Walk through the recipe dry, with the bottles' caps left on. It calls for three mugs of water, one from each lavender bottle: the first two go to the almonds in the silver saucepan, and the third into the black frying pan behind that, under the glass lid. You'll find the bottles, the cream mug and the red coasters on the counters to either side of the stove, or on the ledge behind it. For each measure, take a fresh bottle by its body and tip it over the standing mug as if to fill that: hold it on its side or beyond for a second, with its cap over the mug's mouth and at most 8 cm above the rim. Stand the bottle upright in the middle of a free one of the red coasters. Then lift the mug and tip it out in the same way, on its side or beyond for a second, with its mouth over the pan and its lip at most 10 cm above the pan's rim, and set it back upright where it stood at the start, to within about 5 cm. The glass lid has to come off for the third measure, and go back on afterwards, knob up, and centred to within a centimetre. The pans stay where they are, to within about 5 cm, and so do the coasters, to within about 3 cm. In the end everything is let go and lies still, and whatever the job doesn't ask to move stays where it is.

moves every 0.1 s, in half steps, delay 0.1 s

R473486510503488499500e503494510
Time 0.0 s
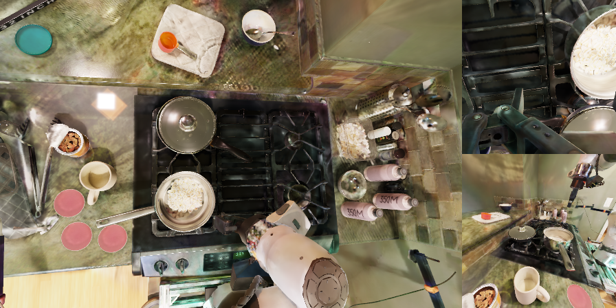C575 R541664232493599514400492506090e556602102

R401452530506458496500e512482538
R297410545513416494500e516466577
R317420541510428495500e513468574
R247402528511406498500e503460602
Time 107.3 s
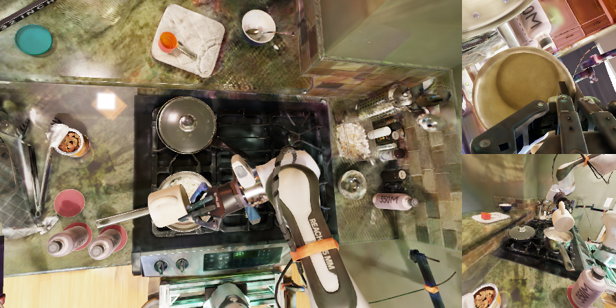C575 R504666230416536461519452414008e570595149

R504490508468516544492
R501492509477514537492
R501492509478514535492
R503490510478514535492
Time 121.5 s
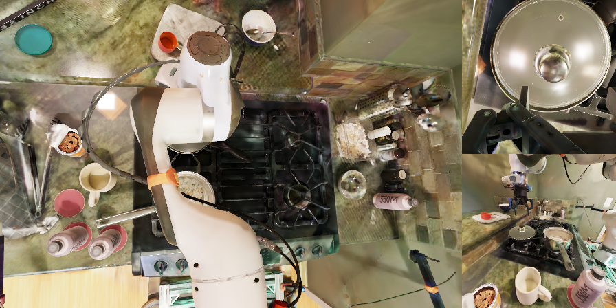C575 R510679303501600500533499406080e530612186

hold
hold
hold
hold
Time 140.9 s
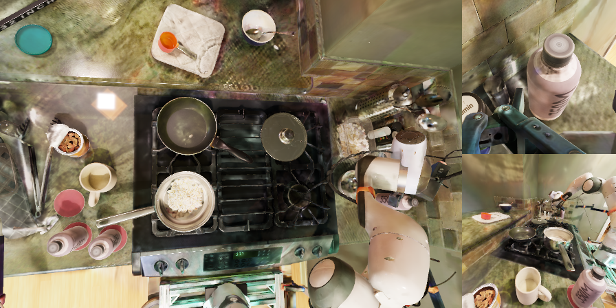C575 R712698241558564449435498424089e597624189

R542542489
R538538494
R535534497
R534530499
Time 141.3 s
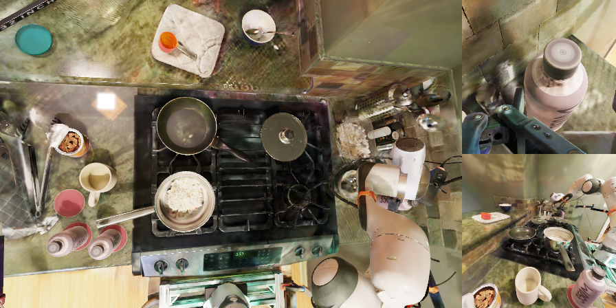C575 R716703237557564449435497424089e599625188

R532526500
R532524500
R529524501
R529524501
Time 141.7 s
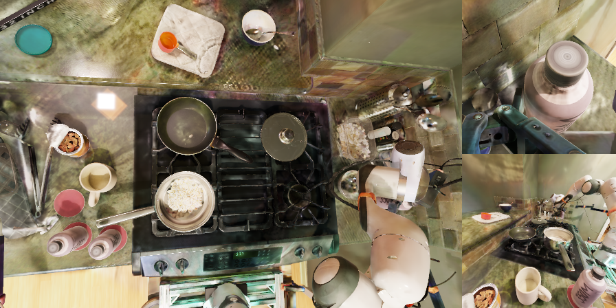C575 R718705235557564449435497424089e600626188

R527522503
R523520506
R521516507
R520514509
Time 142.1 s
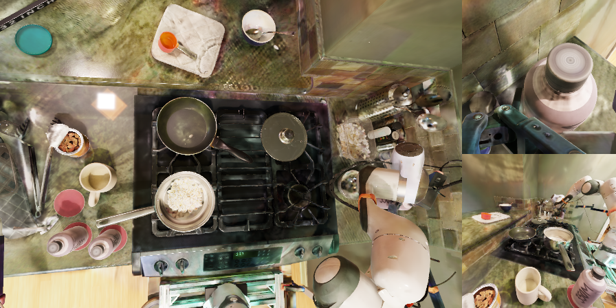C575 R719706234557564449435497424089e601627188

R520512511
R520512511
R516512508
R513508506503500497460
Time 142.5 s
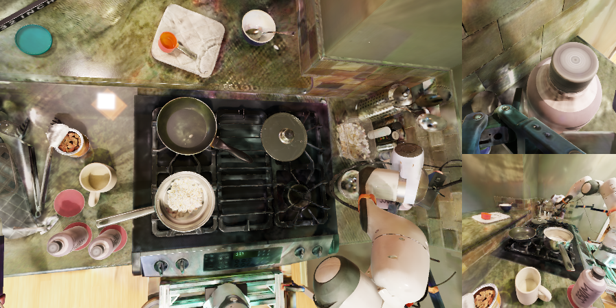C575 R720708235558564450436498423089e601627188

R510504508503500499460
R506498506503500499460
R502496507502500501460
R501498504502500501460
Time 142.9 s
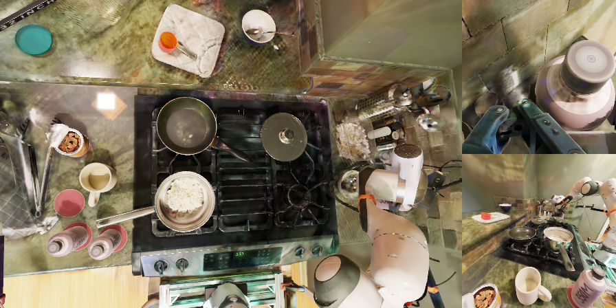C575 R722708235559564451436500423064e602628188

R499500502500500500460
R498500499500500500460
hold
hold
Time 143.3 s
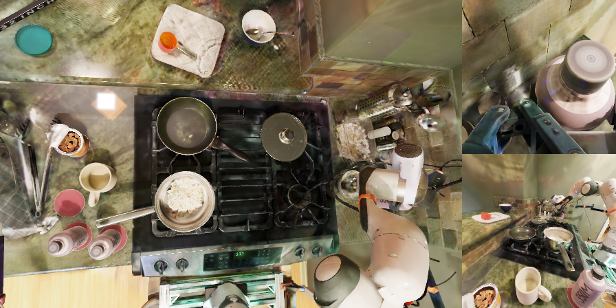C575 R722708236559564451436500423063e602628188

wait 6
R498470499
R496440499
R482400498499504502490
R465370497497506503490
R437358498496510505490
R416358499496512507490
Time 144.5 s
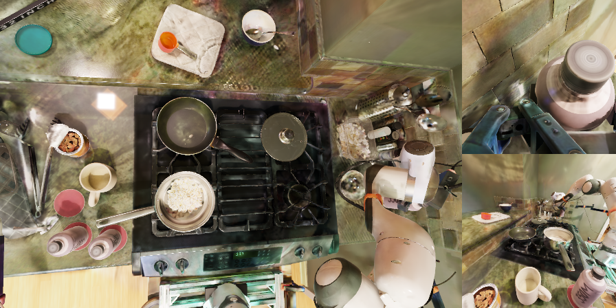C575 R721693236560562449434502425063e599624187

R396370501495514509490
R387378502494516511490
R383386502496516511490
R384390500496516511490
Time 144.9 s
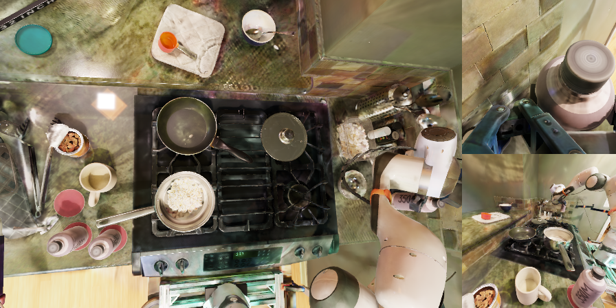C575 R709674237556561444429501430063e593619185

R384392500496516511490
R384392499496514511490
R384392500498514512490
R384392500499514510490
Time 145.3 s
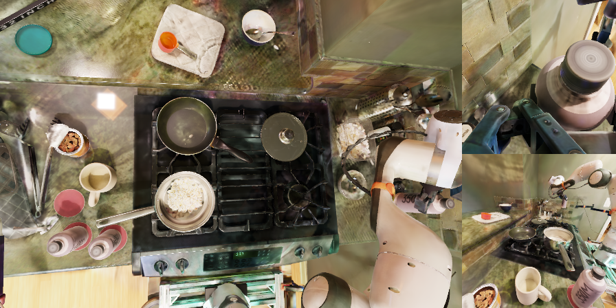C575 R694657237551560438423499436063e587615185

R382394500499514510490
R382396500501512511490
R382396500501512511490
R382396500501510509490
